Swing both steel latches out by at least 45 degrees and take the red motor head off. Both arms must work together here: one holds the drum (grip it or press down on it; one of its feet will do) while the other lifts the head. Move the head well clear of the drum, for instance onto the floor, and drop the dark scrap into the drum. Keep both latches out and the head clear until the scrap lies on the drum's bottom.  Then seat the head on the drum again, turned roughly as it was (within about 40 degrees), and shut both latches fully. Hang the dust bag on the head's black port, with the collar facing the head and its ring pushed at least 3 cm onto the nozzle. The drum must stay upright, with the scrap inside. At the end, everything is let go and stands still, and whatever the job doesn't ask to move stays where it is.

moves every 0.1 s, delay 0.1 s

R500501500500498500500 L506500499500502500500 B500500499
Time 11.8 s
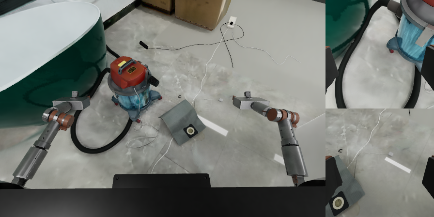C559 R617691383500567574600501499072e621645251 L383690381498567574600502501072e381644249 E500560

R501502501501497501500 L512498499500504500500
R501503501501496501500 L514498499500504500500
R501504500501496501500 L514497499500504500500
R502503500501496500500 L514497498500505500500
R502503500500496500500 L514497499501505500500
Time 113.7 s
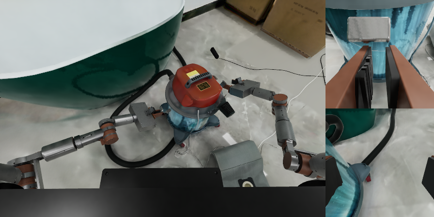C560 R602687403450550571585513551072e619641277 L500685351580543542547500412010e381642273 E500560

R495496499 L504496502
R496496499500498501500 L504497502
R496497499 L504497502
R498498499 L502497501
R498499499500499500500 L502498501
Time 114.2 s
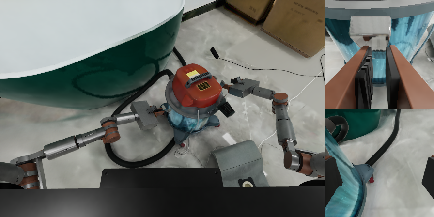C560 R600686403447549569583513554072e620641278 L502684352580543542547500412010e383642274 E500560

R497499499500498500500 L502499501
R497498499 L503498502
R497498499501499500500 L503498502
R497499499 L502498501
R497499499500499500500 L502498501
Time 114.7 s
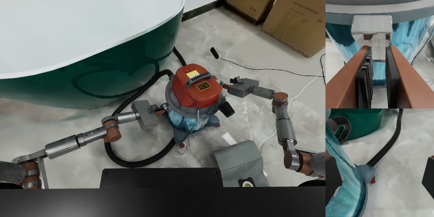C560 R599685403446548569582512556072e620641278 L503683353580543542547500412010e384642274 E500560

R497498499500498500500 L503499501
R497498499 L503499501
R497499499500499501500 L502498501
R497499499 L502498501
R497499499500499500500 L503498502
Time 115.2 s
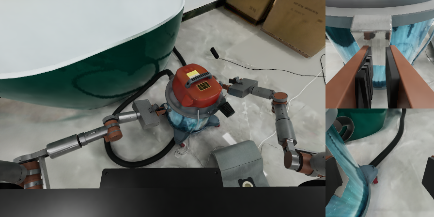C560 R597685402444548567580513558072e620641278 L504683353580543542547500412010e385642275 E500560

R497499499501498500500 L503498502
R498499500 L502499501
hold
hold
hold
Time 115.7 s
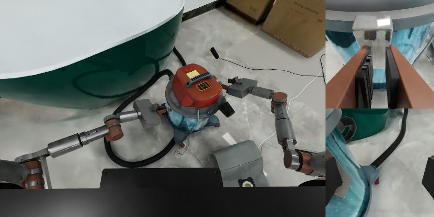C560 R596684402442547567579513560072e620641278 L505682354580543542547500412010e386642276 E500560

hold
R499499499 L500499501
R498499498 L501499501
R497499499 L502499501
R498499499
R498499499 L501499501
R497500499500499500500 L502499501
R496500498 L502499501
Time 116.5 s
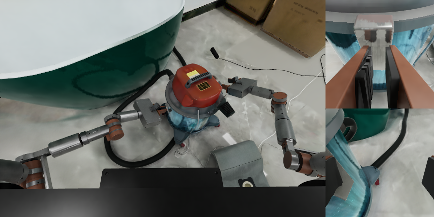C560 R596684401442547567579512560072e619641278 L506682354580543542547500412010e386642276 E500560

R498499499
R498499499 L502499501
R497499498 L502499501
R497500498 L502499501
R497500499500499500500 L502499501
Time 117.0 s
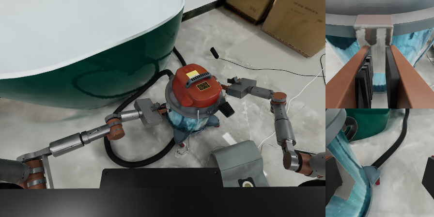C560 R595684401442547567579512560072e619641278 L507682355580543542547500412010e387642276 E500560

R497499499 L502499501
R497499498 L502499501
R497499498 L502499501
R497499499
R500500500 L500500500
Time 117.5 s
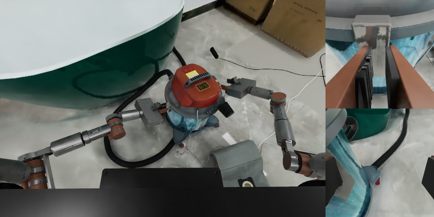C560 R594684401442547567579511561071e619641277 L507682355580543542547500412010e388642277 E500560

hold
R500500500 L500499500
L499499499
hold
hold
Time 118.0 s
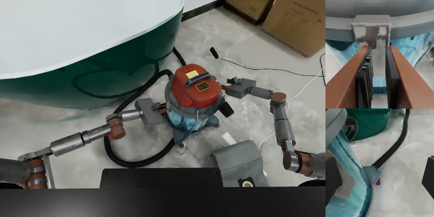C560 R594684401442547566579512560071e619641277 L508682355580543542547500412010e388642276 E500560

R505499499 L496497497
R510499498 L491495495
R513500498 L490495494
R515500498 L490494494
R515500498 L490494494
R515500498 L489495494
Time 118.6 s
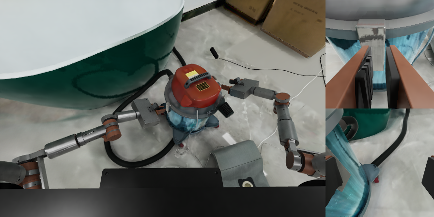C560 R599684400441547566578512561071e622641278 L504679352580543542547500412010e383642274 E500560

R514500498 L489495494
R512500498 L491495495
R510501495499501500500 L496494493500500499540
R510502491499502500500 L499493490501501497540
R509502489499503500500 L500493489501501497540
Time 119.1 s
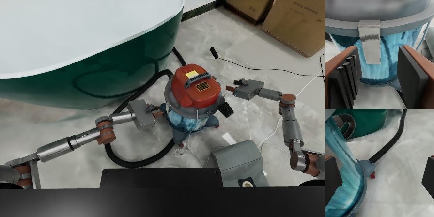C560 R605685398442547566578512561071e625640277 L500677349581541542546500411040e379642271 E500560

R509503488498503501500 L499493489501501498522
R509503488498502501500 L500492490502502497507
R510503489498502500500 L500493490502502497500
R509502489499503500500 L500493490501501498500
R507502488499503501500 L502493489501501497500
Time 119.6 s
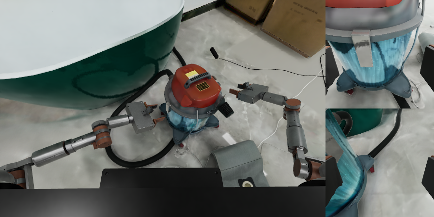C560 R610686392444549567581515557071e626642271 L499673344584536542545499411071e375643268 E500560

R506504486498503501500 L503493489501501497500
R506504487498503501500 L504493489501501497500
R505504486498502501500 L505492489502501497500
R505503486498502501500 L504493489502502497500
R506503487498503501500 L504493489501502496500
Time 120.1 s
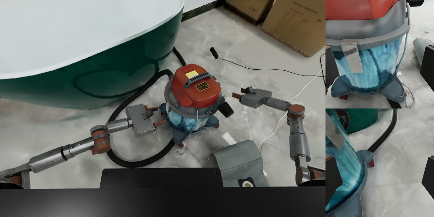C560 R613688386447550568584518552071e626644264 L501669338586530541543499410071e375643263 E500560

R506503487498503500500 L504493490501501497500
R505504486498503500500 L504493490502501497500
R505504486498503501500 L505492490502501497500
R505503487498503501500 L504493489501501497500
R506503487499503501500 L504493489501502497500
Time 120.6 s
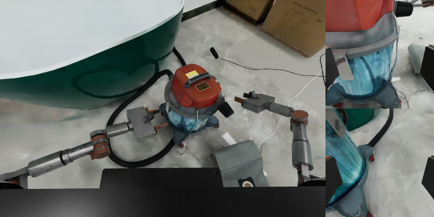C560 R616689379450551569586520547071e626645256 L503665333589524540541499409071e374644260 E500560

R506504486499503501500 L504493489502502497500
R505504486498503501500 L505493490502501497500
R505503486498502500500 L505493489501501497500
R506503487498502500500 L504492489501501497500
R506503487498503501500 L504493490501501497500
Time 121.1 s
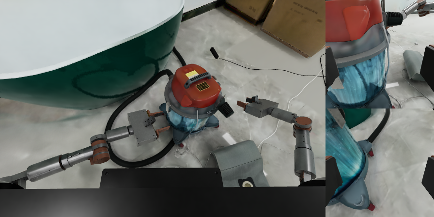C560 R619691373453553570588523542071e625646250 L506662328591517538539499408071e374644257 E500560

R505503487498503501500 L504493490502502496500
R505503486498503501500 L504493489502502497500
R505503487498503501500 L504493489501501497500
R505504487498503501500 L505492489501501497500
R506503487499503500500 L505492490502501497500
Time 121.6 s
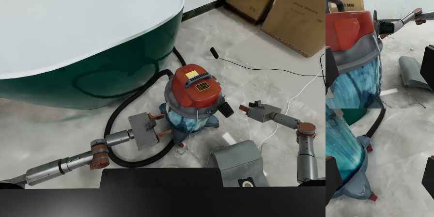C560 R622693366455554571589526537071e624646244 L508658322593511536536499407071e374645255 E500560

R506503486498503500500 L505492490502501497500
R505503486498503501500e502498486 L504493489501502497500
R505503487498502501500 L504493489501502497500
R506504486498502501500 L503496494
R506503486498503501500 L501499499
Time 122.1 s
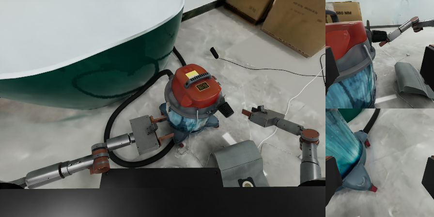C560 R625695359458556572591528531071e624646237 L510654317594504534534500406071e374645253 E500560

R506503486498503501500
R505503487499503500500
R506503487499503500500
R505503486498503501500
R506503486498503501500
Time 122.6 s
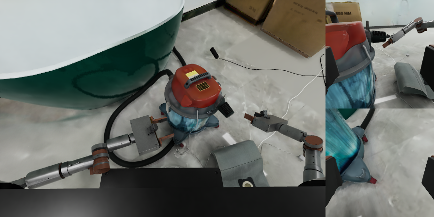C560 R628696353461557572592529527071e623645232 L510654317594504534534500406071e374645253 E500560

R505503487498503501500
R505503487498503501500
R505503486498502501500
R506503486498502501500
R506503487498503500500
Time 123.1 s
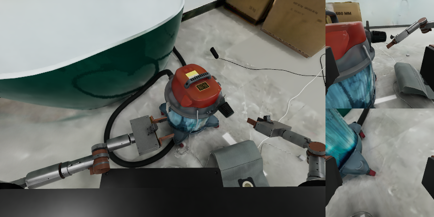C560 R631698346464559572593532520071e622644226 L510654317594504534534500406071e374645253 E500560

R505503487498503500500
R505503486498503501500
R506503486498503501500
R505503487499503501500
R505503487499503501500
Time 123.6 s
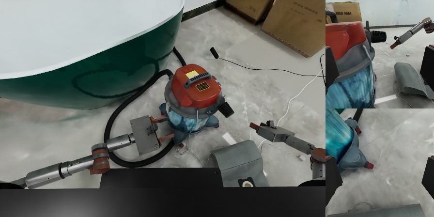C560 R634700339467561572593534514071e620643221 L510654317594504534534500406071e374645253 E500560

R505503487498503501500
R506503486498503501500
R506503486498503500500
R506503487498503500500
R505503487498502501500
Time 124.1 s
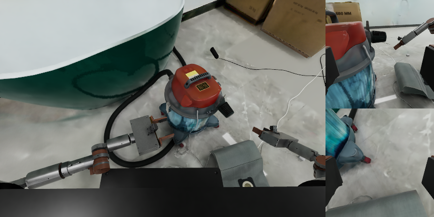C560 R637702333470563572593535508071e618642216 L510654317594504534534500406071e374645253 E500560

R505503486498503501500
R505502487498503501500
R505503487498503501500
R506503486498503501500
R505503486499503501500
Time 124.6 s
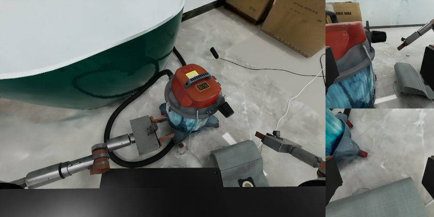C560 R639703326473565571593537502071e617641212 L510654317594504534534500406071e374645253 E500560

R506503487499503500500
R506503487498503500500
R505503486498502501500
R505502486498502501500
R506502487498503501500
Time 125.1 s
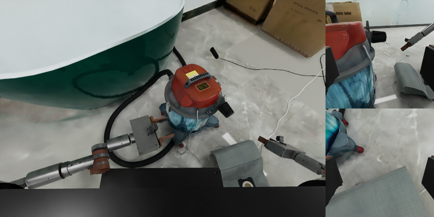C560 R642705319475567570593538497071e616639208 L510654317594504534534500406071e374645253 E500560

R506503487498503501500
R505503487498503501500
R505503486498503501500
R505503486498503500500
R506503487498503500500
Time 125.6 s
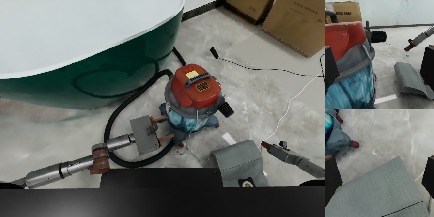C560 R645707313478569569592539491071e615638204 L510654317594504534534500406071e374645253 E500560

R506503487499503501500e504493489
R506502486499503501500e505493488
R505503485498502501500
R505503487498503501500
R505503487498503501500
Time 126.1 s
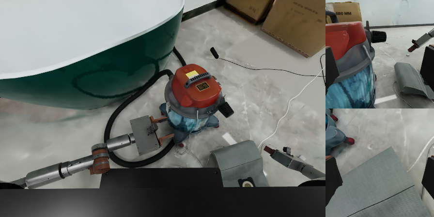C560 R648708306480570568591540485071e615635199 L510654317594504534534500406071e374645253 E500560

R505503487498503501500
R506503486498503500500
R505502486498503500500
R505502486498503501500e504493490
R506503487498503501500e506493490
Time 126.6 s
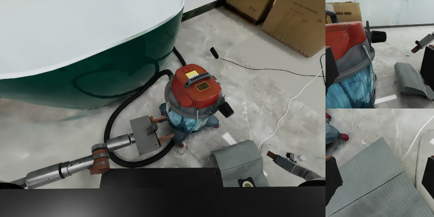C560 R651710300483572567589540480071e614634197 L510654317594504534534500406071e374645253 E500560

R505503487
R505503487498502501500
R506503486498503501500
R505502487498503501500
R505503487498503501500
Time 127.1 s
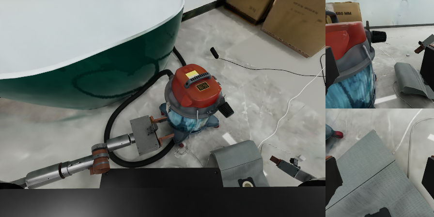C560 R654712293485574565587541474071e615631192 L510654317594504534534500406071e374645253 E500560

R506503487498503501500
R506503486498503501500e503492491
R505502486499503500500e504492490
R505502486498502500500
R505503486498503501500
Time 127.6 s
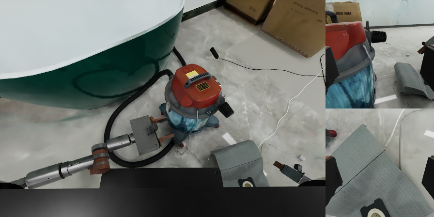C560 R657713286488576564585541468071e615628189 L510654317594504534534500406071e374645253 E500560

R505503487498503501500
R504503487498503501500
R505503486498503501500
R505503486498503501500
R505502487498503501500
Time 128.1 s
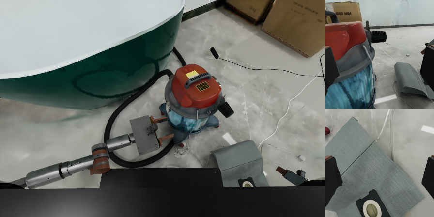C560 R660716279490578562583541462071e615627187 L510654317594504534534500406071e374645253 E500560

R505503487498503501500
R504502489
R503502489499503500500e501494493
R502503487498504501500e500493493
R501504485497504501500
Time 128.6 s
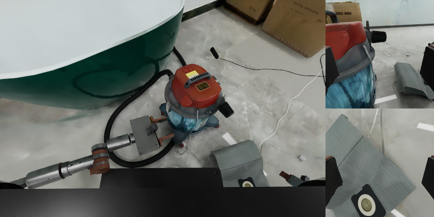C560 R662717273493580560580541456071e615625185 L510654317594504534534500406071e374645253 E500560

R502504486497504501500
R502504486498504501500
R502503488498503501500
R499504488501503503500
R497504488503504505500
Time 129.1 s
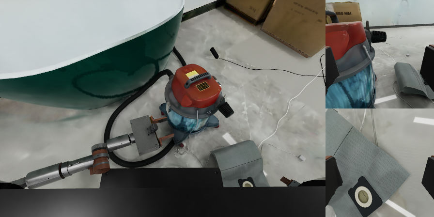C560 R663719266494581558576541450071e613623183 L510654317594504534534500406071e374645253 E500560

R496505488504505507500
R496505488504505506500
R498503491502504504500
R494503493503503505500e500498499
R491504493504504506500
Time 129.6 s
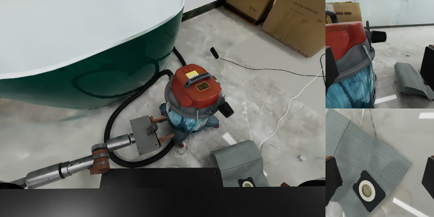C560 R661722260491577563567552447071e611624183 L510654317594504534534500406071e374645253 E500560

R490506492504505507500
R490505492504505507500
R494503496503503504500
R493503496503503503500
R490504495504504505500
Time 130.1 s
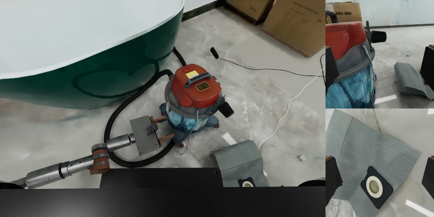C560 R657724257488572569558561446071e609625184 L510654317594504534534500406071e374645253 E500560

R488505494504505507500e498501502
R488504495504505507500e499501502
R491503496503503504500
R492503496503503504500
R490504495504504506500
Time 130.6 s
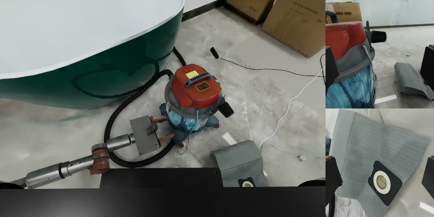C560 R652726254486565575547570447071e607626186 L510654317594504534534500406071e374645253 E500560

R489505494504505507500
R488505494504505507500
R492503496503503504500
R493503497503503504500
R490504495504504506500
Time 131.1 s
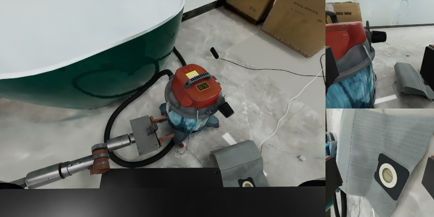C560 R646729251485559580536578449071e606629189 L510654317594504534534500406071e374645253 E500560

R488505494504504506500
R489505495504504506500
R493503497503503505500
R493503497503504505500
R490504495503504506500e505505508
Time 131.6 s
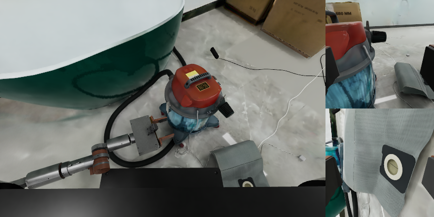C560 R641731249485551585524585453071e607632194 L510654317594504534534500406071e374645253 E500560

R489505495504504506500e507506511
R490505495504504505500
R492504497503503504500
R494504500502503504500
R494506500502503504500
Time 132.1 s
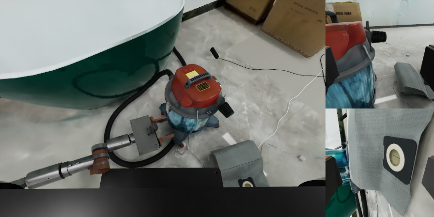C560 R636733246487545589512589457071e611636201 L510654317594504534534500406071e374645253 E500560

R494506500502502503500
R496506502502502503500
R496505502502502503500
R496506500e512514520 Le500507498
R499506503e507508513
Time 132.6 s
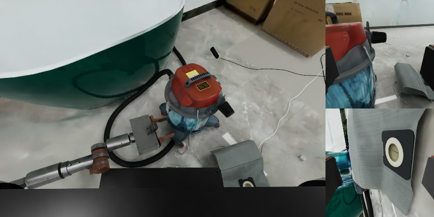C560 R633735245488541590506591459071e616641211 L510652317594504534534500406071e374645253 E500560

R499506503
R500506502
R500504502
R499505502
R499504502
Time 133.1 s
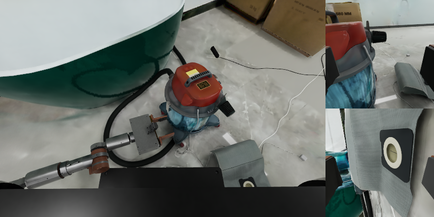C560 R633740241488541591505591460071e618646209 L511656312594504534534500406071e374650248 E500560

R500504501
R500504501
R499503501
R500503501
R500504501
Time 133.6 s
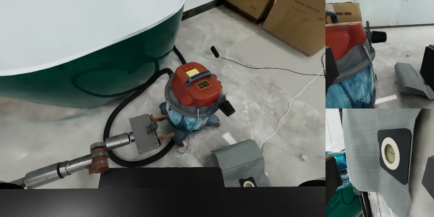C560 R633741242488541590506591459071e618647210 L511655312594504534534500406071e374650248 E500560

R499504501
R500503501
R500503501
R500504501e504505504
R500504501e505504506
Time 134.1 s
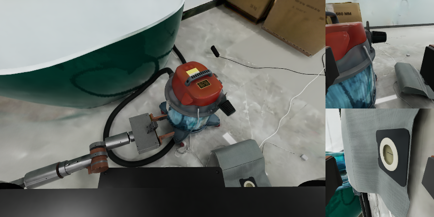C560 R627737253488541590505591459071e613643221 L505650322594504533533501406071e369646259 E500560

R500502501
hold
hold
hold
hold
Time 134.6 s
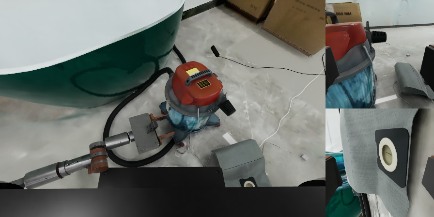C560 R627737253488541591505591460071e614643222 L505649322594504533533501406071e369646259 E500560

R499502501
R499502502
R499502502
R499503501
R500503501500501500500
R501502501
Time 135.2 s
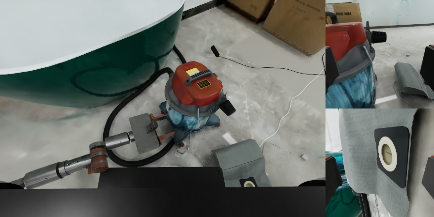C560 R627738254488541590505591459071e614644223 L505649322594504533533500406071e369646259 E500560

R499502502
R499503502
R499503502
R500503502
R500503502
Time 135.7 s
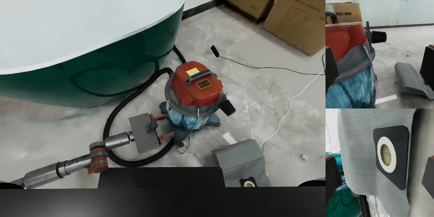C560 R626739255489541590505591459072e614644224 L505649322594504533533500406071e369646259 E500560

R500502501
R500502501501501500500
R500503502
R499504501
R499503502
